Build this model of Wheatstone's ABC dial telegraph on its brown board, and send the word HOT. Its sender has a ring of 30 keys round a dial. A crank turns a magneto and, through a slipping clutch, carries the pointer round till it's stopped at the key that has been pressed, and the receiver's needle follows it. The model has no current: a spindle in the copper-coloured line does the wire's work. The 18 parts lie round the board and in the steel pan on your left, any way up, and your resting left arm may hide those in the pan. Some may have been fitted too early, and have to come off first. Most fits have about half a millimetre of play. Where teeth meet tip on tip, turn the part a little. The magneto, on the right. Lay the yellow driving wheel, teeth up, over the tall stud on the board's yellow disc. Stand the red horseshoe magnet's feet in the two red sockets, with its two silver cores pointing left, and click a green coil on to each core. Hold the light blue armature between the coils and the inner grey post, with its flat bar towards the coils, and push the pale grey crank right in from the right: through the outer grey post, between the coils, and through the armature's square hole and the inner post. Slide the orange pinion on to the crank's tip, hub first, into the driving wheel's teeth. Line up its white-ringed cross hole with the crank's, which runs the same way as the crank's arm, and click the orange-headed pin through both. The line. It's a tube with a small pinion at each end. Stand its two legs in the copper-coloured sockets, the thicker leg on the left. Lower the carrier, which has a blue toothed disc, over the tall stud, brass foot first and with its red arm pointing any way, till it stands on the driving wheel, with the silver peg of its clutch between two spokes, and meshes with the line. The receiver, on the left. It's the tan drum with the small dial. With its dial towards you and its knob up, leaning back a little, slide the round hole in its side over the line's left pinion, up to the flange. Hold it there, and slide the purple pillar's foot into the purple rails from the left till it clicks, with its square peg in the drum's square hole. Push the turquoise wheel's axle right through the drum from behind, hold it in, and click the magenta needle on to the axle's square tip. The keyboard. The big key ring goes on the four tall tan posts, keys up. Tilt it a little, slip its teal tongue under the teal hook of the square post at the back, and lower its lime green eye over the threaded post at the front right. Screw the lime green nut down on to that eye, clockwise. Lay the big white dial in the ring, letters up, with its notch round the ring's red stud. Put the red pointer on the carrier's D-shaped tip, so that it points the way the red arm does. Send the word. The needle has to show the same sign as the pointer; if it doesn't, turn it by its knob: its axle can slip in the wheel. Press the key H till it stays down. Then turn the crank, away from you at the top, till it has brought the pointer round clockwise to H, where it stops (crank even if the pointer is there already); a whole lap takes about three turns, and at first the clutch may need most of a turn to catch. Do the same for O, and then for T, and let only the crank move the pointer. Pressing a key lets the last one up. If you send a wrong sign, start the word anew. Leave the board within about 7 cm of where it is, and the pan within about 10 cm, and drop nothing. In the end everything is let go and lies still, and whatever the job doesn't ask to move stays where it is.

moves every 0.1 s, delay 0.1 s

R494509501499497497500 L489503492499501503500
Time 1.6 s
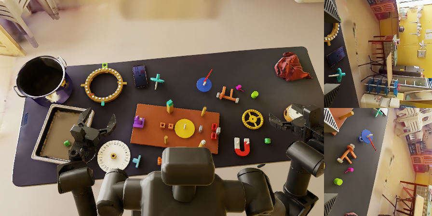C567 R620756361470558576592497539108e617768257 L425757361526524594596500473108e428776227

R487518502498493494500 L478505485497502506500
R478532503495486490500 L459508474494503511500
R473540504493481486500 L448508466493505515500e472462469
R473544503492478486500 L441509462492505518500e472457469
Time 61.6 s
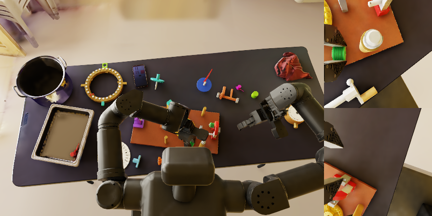C567 R593795351479598500409481464059e637707296 L530832335522597487451500413027e450717339

L500503501
L500502501e495513499
Le493515499
L501501498
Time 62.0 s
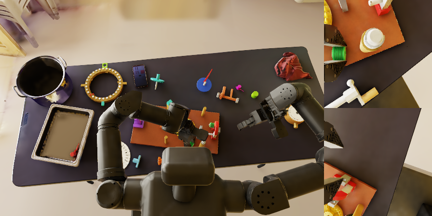C567 R593795351479598500409481464059e637707296 L530833336522597487451500413027e449720339

hold
hold
L501499502
hold
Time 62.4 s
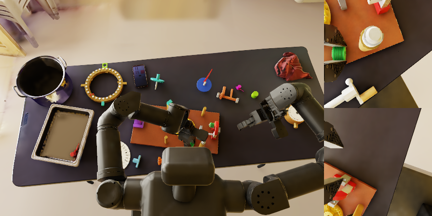C567 R593795351479598500409481464059e637707296 L530833335523597487451499413027e448722339

hold
hold
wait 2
L499500500500500501514
L499500500500500501514
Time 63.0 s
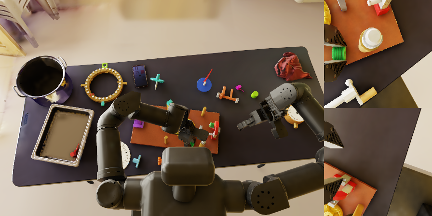C567 R593795351479598500409481464059e637707296 L530833335522597487451500413027e448722339

L501500500500500500512
L500500500500500500505
hold
hold
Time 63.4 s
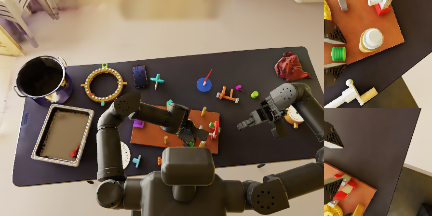C567 R593795351479598500409481464059e637707296 L530833336522597487451500413039e448721339

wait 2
L498489501
L495478503
R486502501502499499486 L492465507501499500500
R472503502503498499486 L490459507502498499500e478480499
R453505503504493499489 L476448511504496498521e458474494
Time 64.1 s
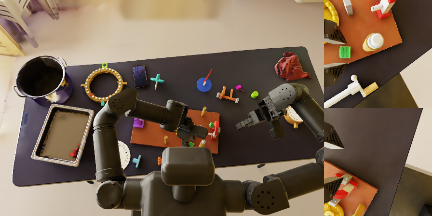C567 R590795351480598501409482464053e636707297 L528823336522597487452500412039e442715338

R440507506506490498495 L461440513505494497521
R434510502505486497500 L452449517506494496516
R435512499504483496500 L447462517507494496506
R435514497502479495500 L441474515506493497500
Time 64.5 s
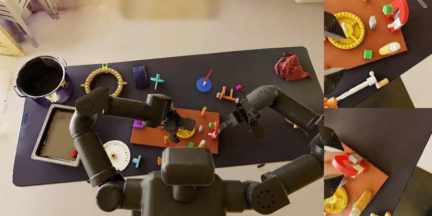C567 R566798353483598507415488449046e629706308 L511802342527596497460508409059e420704331

R436517494500477494500 L441479516505493497500
R442524487499475493500e446516550 L439484516505493496500
R446530481497475492500e441523545 L438487516505492496500
R454535472496480493500 L437491515504492496500
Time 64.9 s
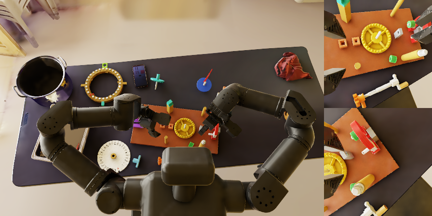C567 R542806349490600503435496424046e611708326 L486793349532595508470518406059e395702312

R465536469498485493500 L438492516505492495500
R480529473499491494500 L437495516504492495500
R489520480500496496500 L438497516504492495500
R496510491 L436500519505491494500
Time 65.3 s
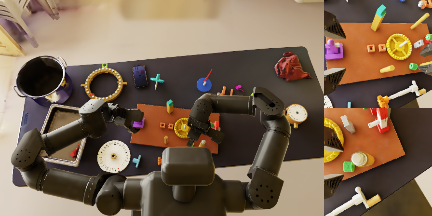C567 R530819338499600500450499413046e594715335 L459790355536592518481526405059e380711285

R498504495 L436502519505491494500
L438506519504491494500
L442508518505491494500
L458511513504492495500
